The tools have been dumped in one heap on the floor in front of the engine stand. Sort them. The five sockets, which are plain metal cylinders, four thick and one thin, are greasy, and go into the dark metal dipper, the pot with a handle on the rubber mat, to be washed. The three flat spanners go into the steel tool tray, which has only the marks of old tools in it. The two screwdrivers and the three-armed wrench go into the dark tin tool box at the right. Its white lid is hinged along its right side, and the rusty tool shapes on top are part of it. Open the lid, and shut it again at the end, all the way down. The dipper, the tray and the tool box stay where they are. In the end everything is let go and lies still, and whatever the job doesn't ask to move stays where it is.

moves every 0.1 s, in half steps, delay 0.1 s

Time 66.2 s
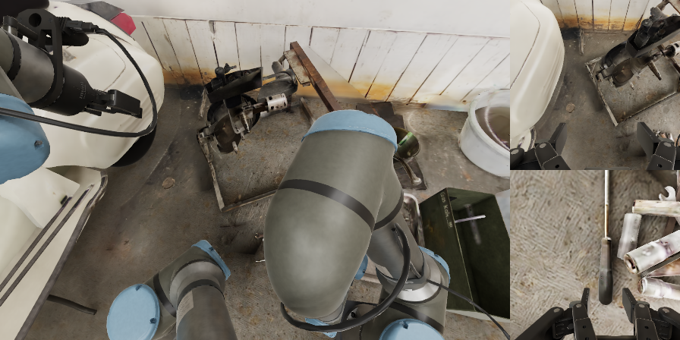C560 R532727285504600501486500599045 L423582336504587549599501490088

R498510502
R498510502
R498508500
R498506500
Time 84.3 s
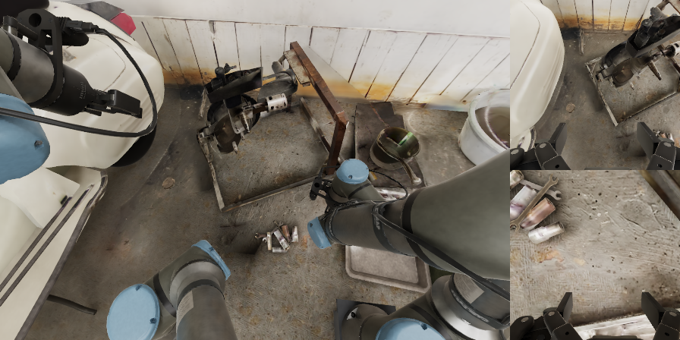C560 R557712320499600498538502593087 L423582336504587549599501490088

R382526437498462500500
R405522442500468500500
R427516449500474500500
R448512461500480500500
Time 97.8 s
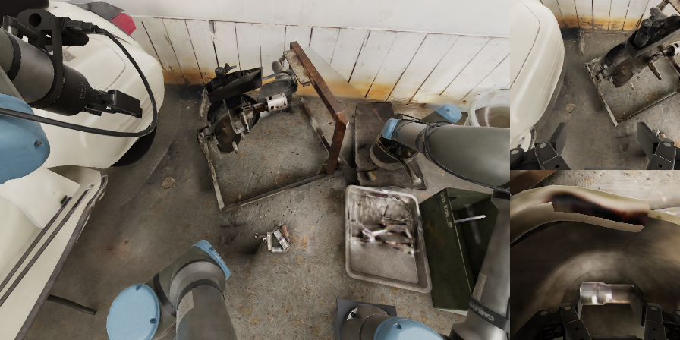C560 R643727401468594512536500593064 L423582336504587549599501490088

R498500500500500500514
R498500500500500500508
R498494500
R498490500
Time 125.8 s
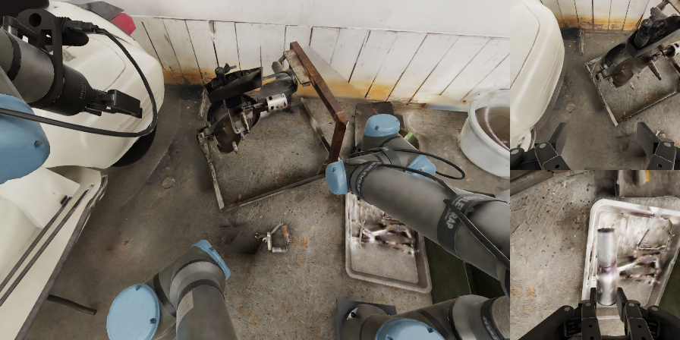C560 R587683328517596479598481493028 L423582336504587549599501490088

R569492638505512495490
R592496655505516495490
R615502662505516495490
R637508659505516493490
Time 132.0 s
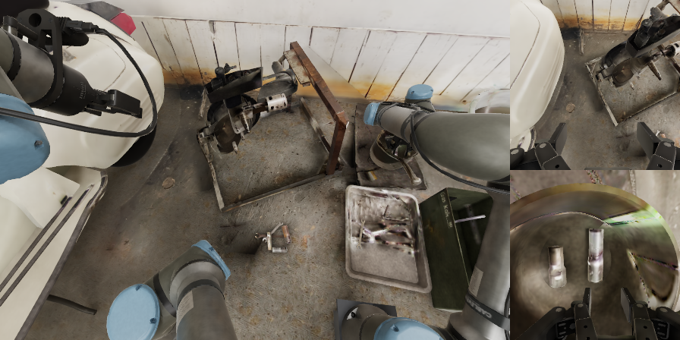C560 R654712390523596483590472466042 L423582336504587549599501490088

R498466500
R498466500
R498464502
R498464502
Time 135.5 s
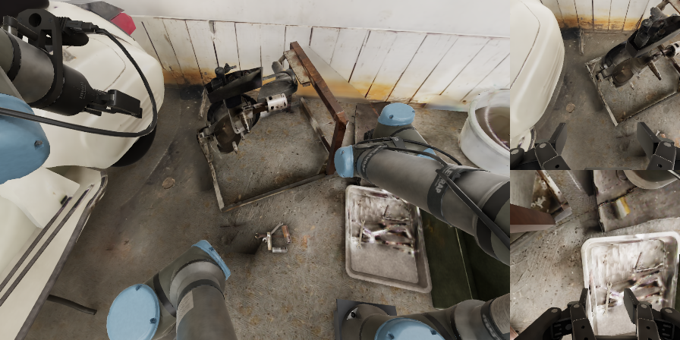C560 R593685340513599491596485474049 L423582336504587549599501490088

R461510408
R476508445
R491504475
R497502494
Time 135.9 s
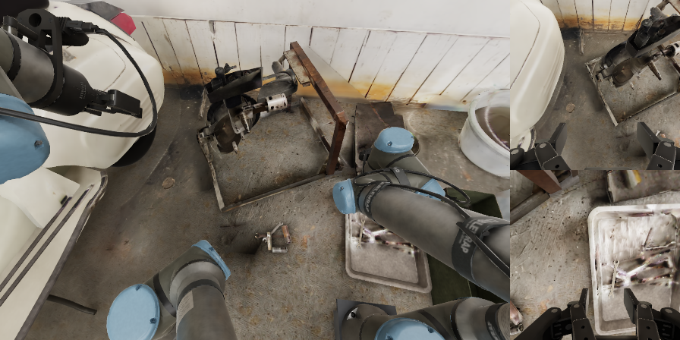C560 R586687325511599492596487475049 L423582336504587549599501490088

hold
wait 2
R482508504500496502500
R439528508503488504500
R376556509505476505500
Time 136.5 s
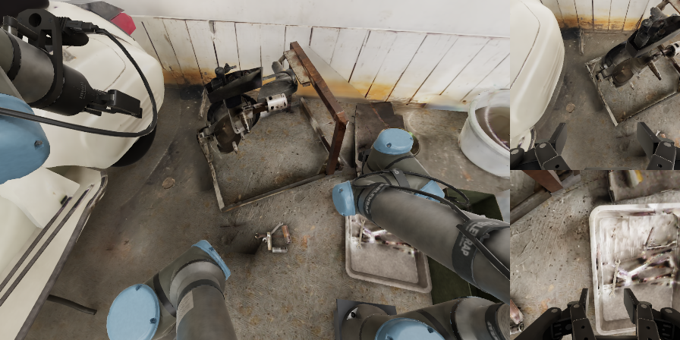C560 R584687325510599493597488477049 L423582336504587549599501490088

R320580494505468507500
R288594472505460509500
R280594441505458509500
R295588417503458510500
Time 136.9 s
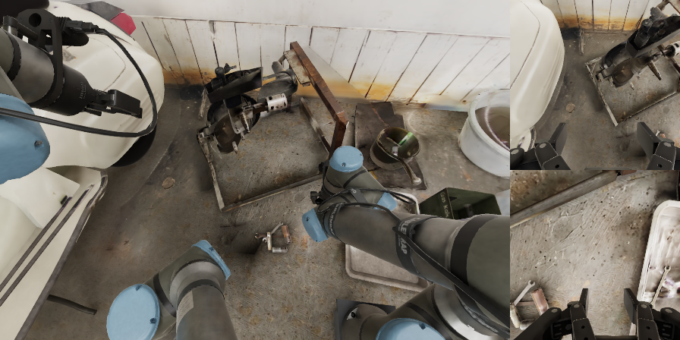C560 R553701323506600498600494497049 L423582336504587549599501490088

R326572405501462510500
R369556413499468508500
R421534438501480506500
R466516470500492502500
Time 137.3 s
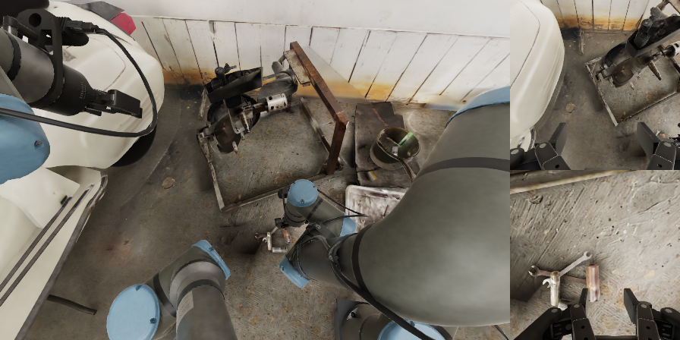C560 R523713307501600500598499519049 L423582336504587549599501490088

R493504491
hold
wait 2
R500512500
R500522500
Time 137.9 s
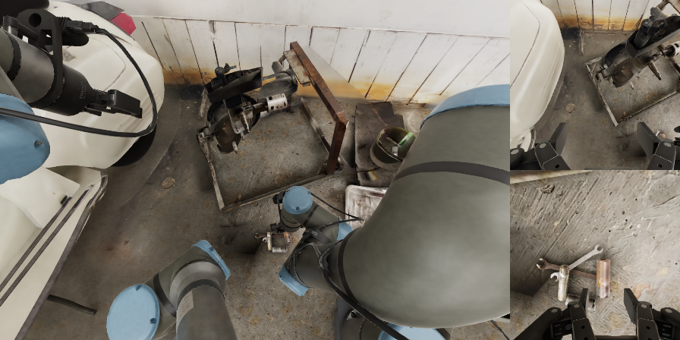C560 R521715305500600500598500521049 L423582336504587549599501490088

R500530502
R500530502
R500520502
R500518500
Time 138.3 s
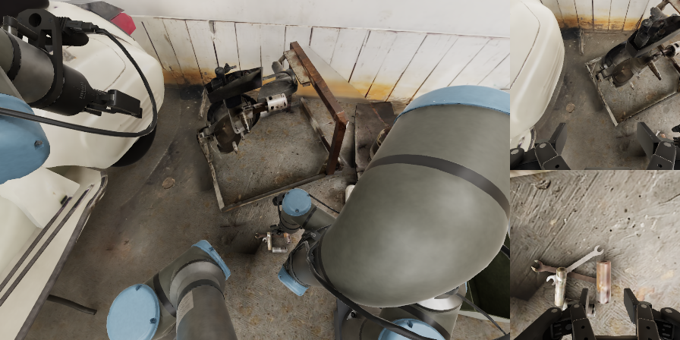C560 R521719305500600500598500521049 L423582336504587549599501490088

R500516500
R500520500
R498518502
R498518502
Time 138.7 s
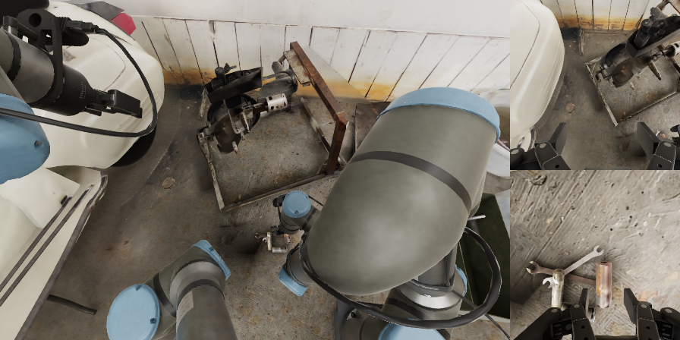C560 R521722305500600500598500521049 L423582336504587549599501490088

R498518502
R500516500
R500514500
R500512500
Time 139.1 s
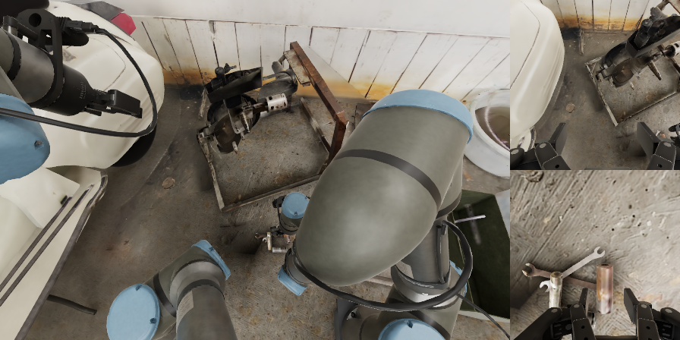C560 R520725305500600500598500521049 L423582336504587549599501490088

R500510500
R500510502
R500510502
R500510502
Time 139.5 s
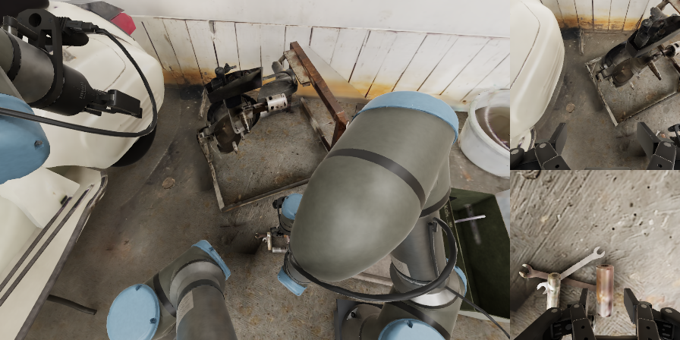C560 R521727305500600500598500521049 L423582336504587549599501490088

R500506500
R500506500
R500506500
R500508500
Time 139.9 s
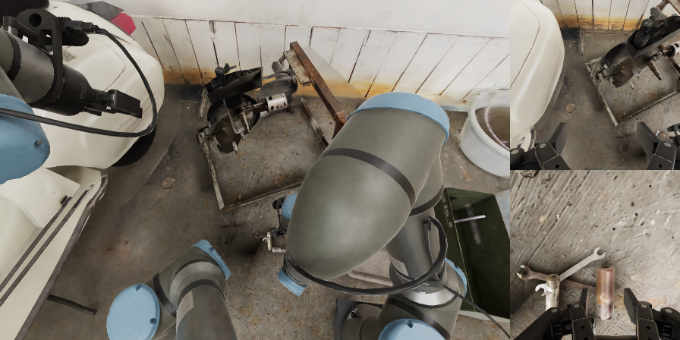C560 R521728305500600500598500521049 L423582336504587549599501490088

R498506502
R498506502
R500506500
R500506500
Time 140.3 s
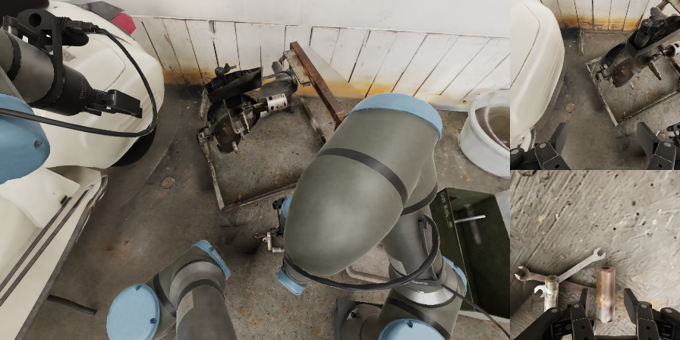C560 R520729305500600500598500521049 L423582336504587549599501490088

R500506500
R500506500
R500508500
R500506500
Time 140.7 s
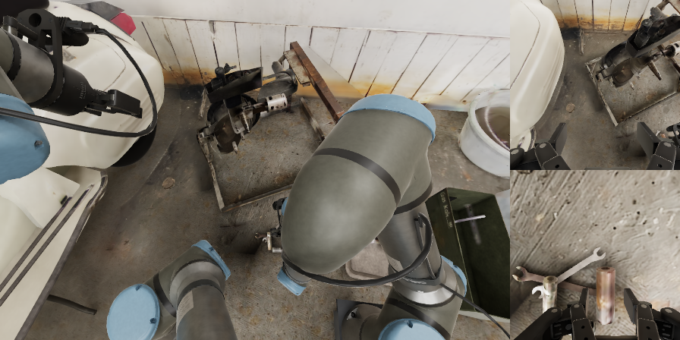C560 R521730305500600500598500521049 L423582336504587549599501490088

R500504500
hold
hold
hold
R498500502500500500460
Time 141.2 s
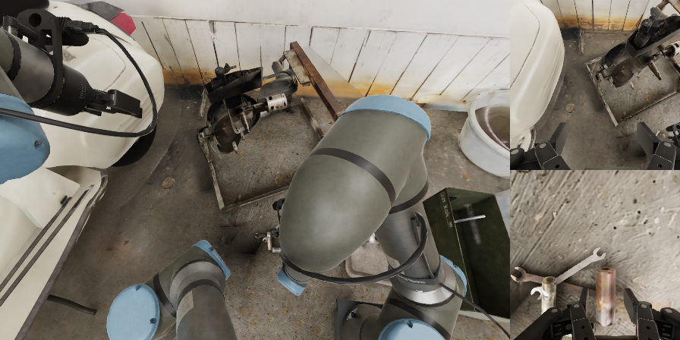C560 R521731305500600500598500521049 L423582336504587549599501490088

R498500500500500500460
R500500500500500500460
R502500500500500500471
R502498500500500500476
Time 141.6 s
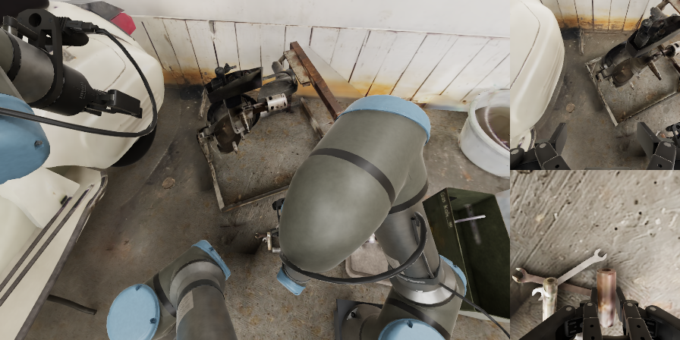C560 R520731305500600500598500521025 L423582336504587549599501490088

R502498500500500500476
R502490500500500500476
R500484500
R500474500
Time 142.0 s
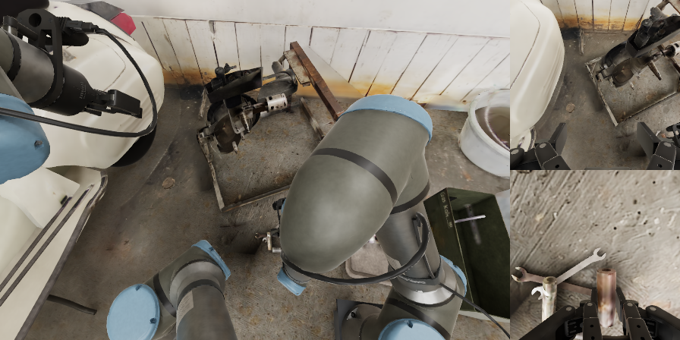C560 R521730305500600500598500521025 L423582336504587549599501490088

R500470500
R500466500
R498466500
R500468500
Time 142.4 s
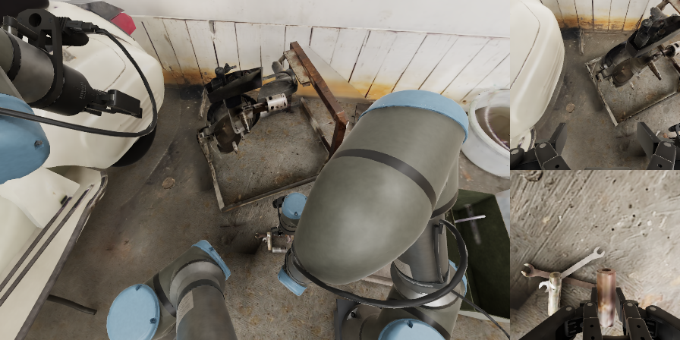C560 R521725305500600500598500521025 L423582336504587549599501490088

R500468500
R500468500
R498466500
R498478500
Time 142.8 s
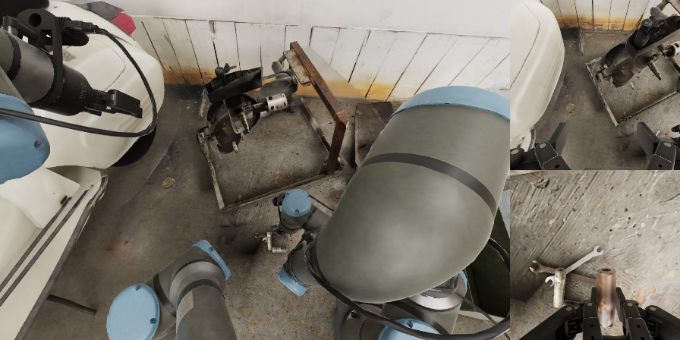C560 R521719305500600500598500521025 L423582336504587549599501490088

R500490500
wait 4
R505496509500502500490
R524486531500508500490
R553472565500518502490
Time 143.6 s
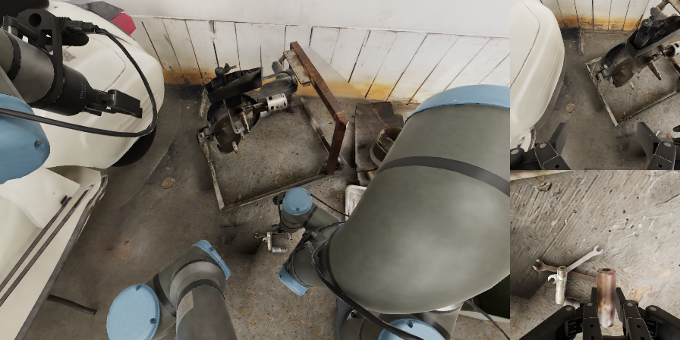C560 R521717306500600500598500520025 L423582336504587549599501490088

R587454593500528502490
R620440611500536502490
R653426612500540502490
R678416603501540504490
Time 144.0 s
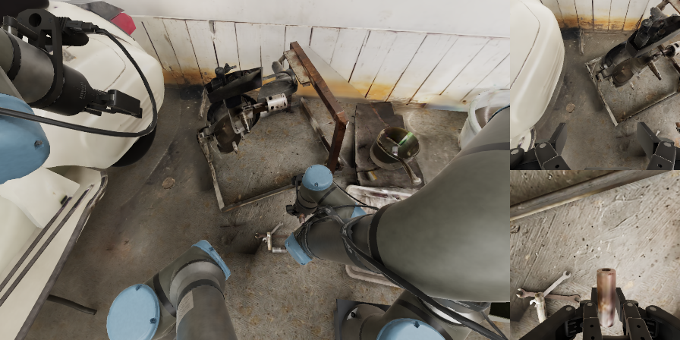C560 R538709322500600500600500503025 L423582336504587549599501490088

R693410583501540504490
R692408559500538502490
R677416537500534502490
R642430517502526502490
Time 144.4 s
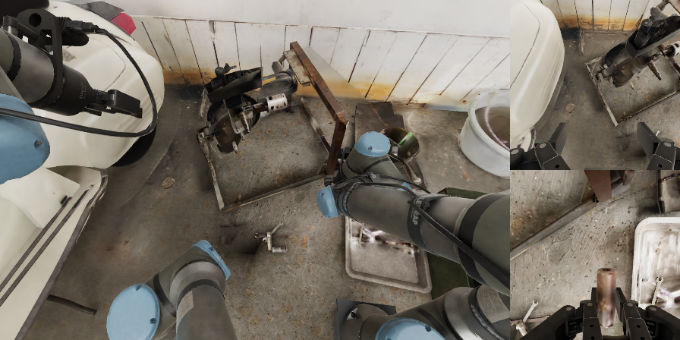C560 R572693335498600500598502478025 L423582336504587549599501490088

R592456508502516502490
R541478503502508500490
R510494503
hold
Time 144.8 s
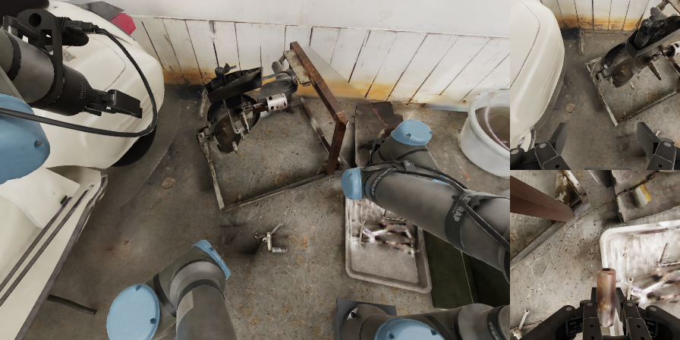C560 R587686337497600501595503469025 L423582336504587549599501490088

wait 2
R503498508
R510496529
R524492561
R541492593
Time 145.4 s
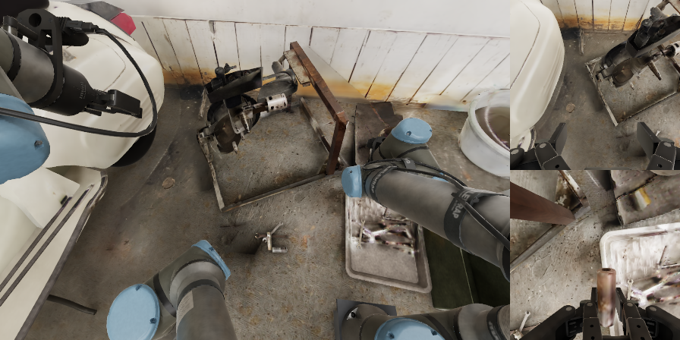C560 R588686340497600502595503469025 L423582336504587549599501490088

R560492615498502502490
R576496631
R596500638501504504490
R610506640
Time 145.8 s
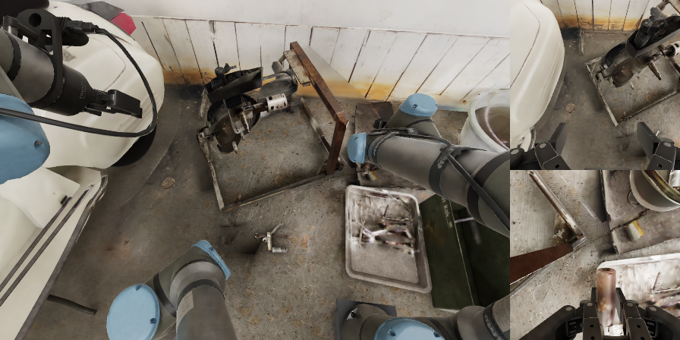C560 R599684360496600501595504468025 L423582336504587549599501490088

R625510634
R634516625500502502490
R638520608
R635524591501504504490
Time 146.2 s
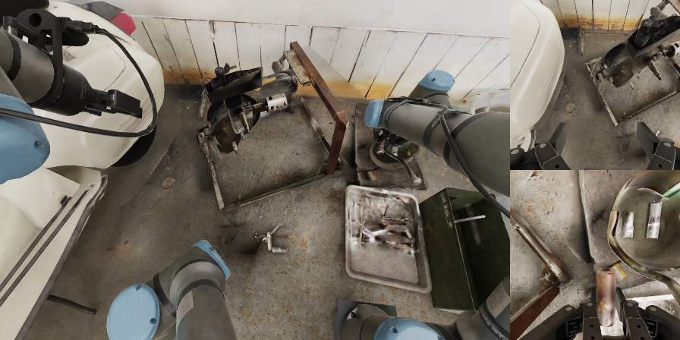C560 R621686384495600502594505467025 L423582336504587549599501490088

R625524570
R610524552
R583520535
R553512521500502500490
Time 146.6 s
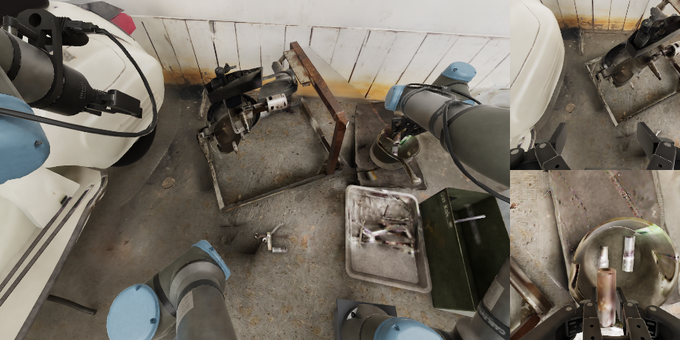C560 R642690397494600503594507465025 L423582336504587549599501490088

R525506509
R508502501
hold
hold
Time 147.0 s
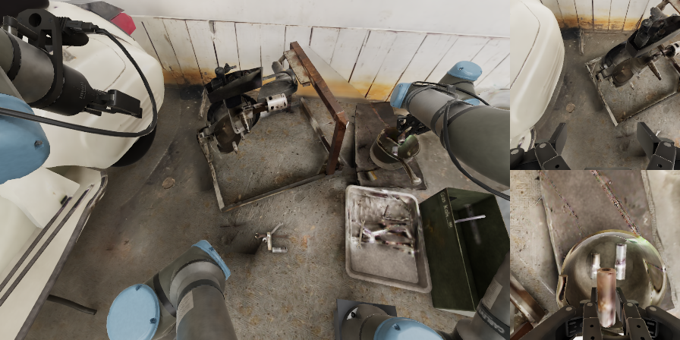C560 R647691399494600503593507465025 L423582336504587549599501490088

hold
R502512500
R502524500
R502532502
R500534500
R500534498
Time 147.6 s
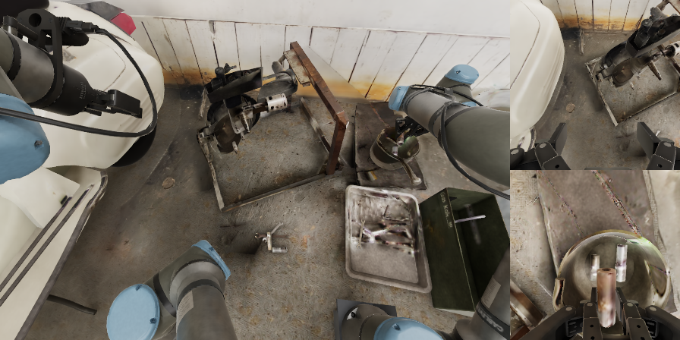C560 R647695399494600503593507465025 L423582336504587549599501490088

R500534498
R500534498
R500534500
R500534498
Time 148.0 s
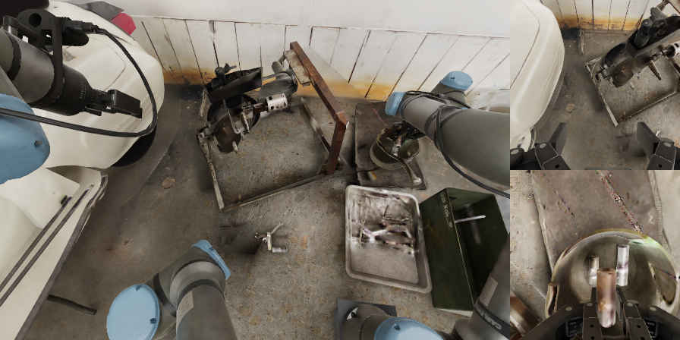C560 R647700399494600503593507465025 L423582336504587549599501490088

R500534500
R500532498
R500534500
R500532498
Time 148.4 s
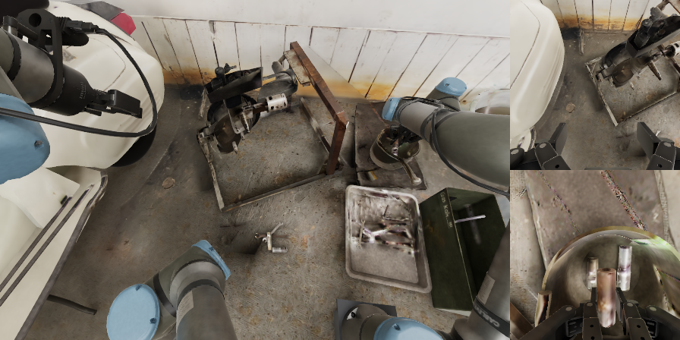C560 R647706399494600503593507465025 L423582336504587549599501490088

R500534498
R500532500
R500534500
R500534500
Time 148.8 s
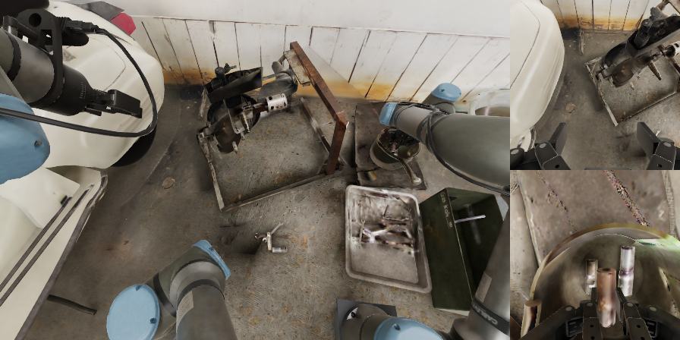C560 R647712399494600503593507465025 L423582336504587549599501490088

R500532500
R500532500
R500532500
R500528500
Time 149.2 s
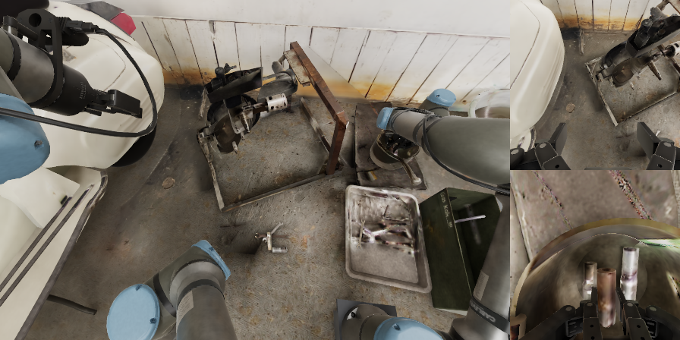C560 R647717399494600503593507465025 L423582336504587549599501490088

R500524500
R502514502
R502510502
R500506500500500500514
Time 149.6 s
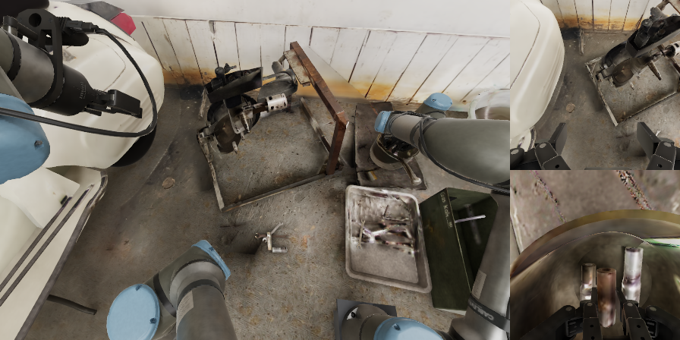C560 R647721399494600503593507465025 L423582336504587549599501490088

R500504500500500500514
R500502500500500500514
R500502500500500500505
R500494500
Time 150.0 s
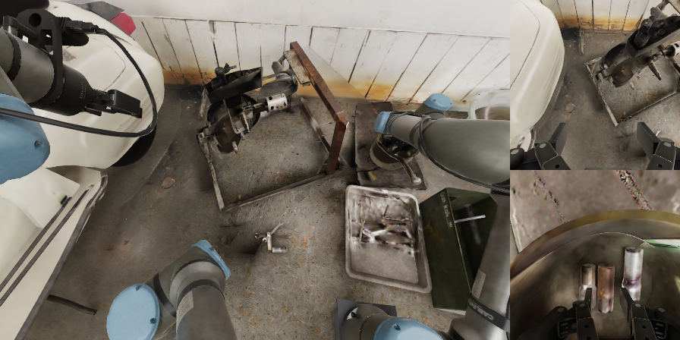C560 R647721399494600503593507465039 L423582336504587549599501490088

R500488500
R500478500
R500470500
R500466500
